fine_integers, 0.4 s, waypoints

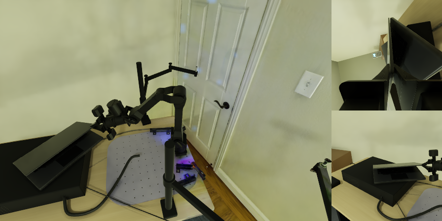R 451 -108 174, 93 -19 -32, -27 25 -93, 3. Camera 181 561 771, -13 -77 -63, -99 17 0
45055,-10772,17358,-11375,16935,-10448,343

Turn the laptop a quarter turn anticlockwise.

45677,-12526,17194,-11472,17451,-10775,0
